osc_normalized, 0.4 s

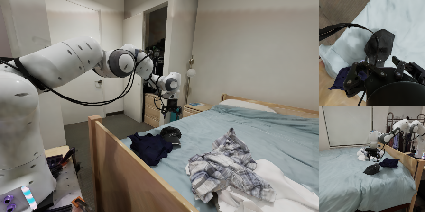R 771 125 144, -1 0 -100, 82 -58 0, 88. Camera 90 -509 487, 64 73 -26, 76 -64 7

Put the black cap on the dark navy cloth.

[-0.006, -0.011, -0.115, 0.001, -0.033, 0.231, -0.99]
